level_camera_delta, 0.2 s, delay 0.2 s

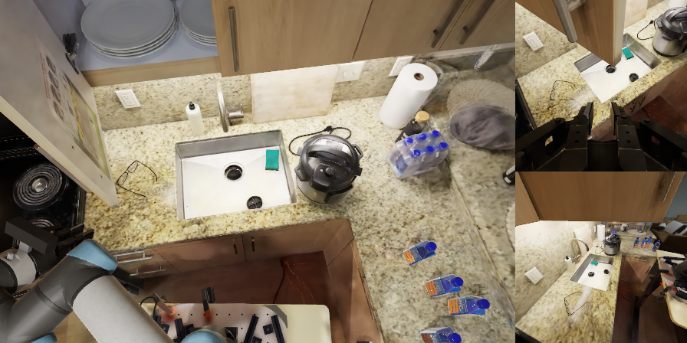R -407 744 217, 24 74 63, 90 8 -43, 22. Camera 1501, 0 89 45, 100 0 0

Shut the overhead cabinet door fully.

R483493530509497500501
